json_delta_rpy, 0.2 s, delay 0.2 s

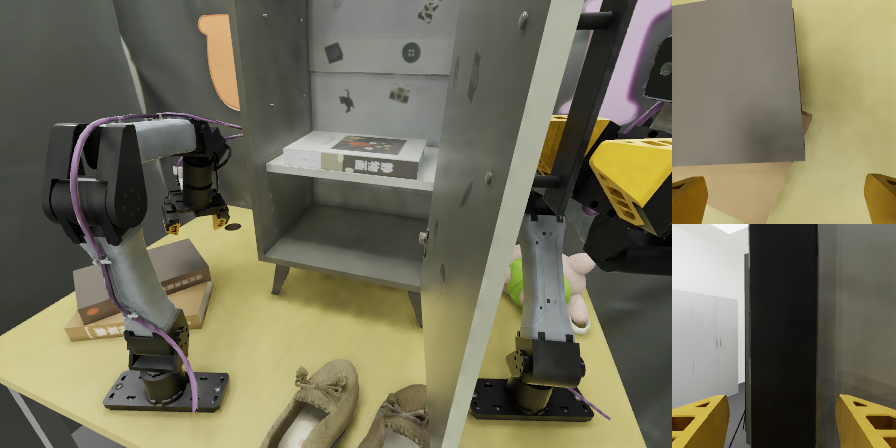R -167 -151 498, -21 89 40, 97 22 1, 49. L 294 343 182, 24 29 -92, 54 -83 -12, 76. Camera -407 3 561, 89 2 -46, 3 -100 0

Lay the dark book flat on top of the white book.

{"left": {"position": {"x": 17.9, "y": 7.0, "z": -14.2}, "rotation": {"roll": 4.1, "pitch": 3.9, "yaw": -0.8}}}
